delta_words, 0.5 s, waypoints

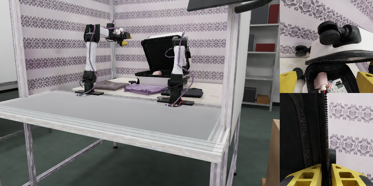R 354 23 1814, 29 -49 82, 90 -15 -41, 9. L -94 -52 1976, 87 18 47, 48 -57 -67, 70. Camera 312, 0 20 98, 100 0 0

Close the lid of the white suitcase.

R left 1 down 8 away 3 tipnear 2 tipleft 1 close 9 L right 26 up 15 away 20 tipnear 19 ccw 5 tipright 14 close 1
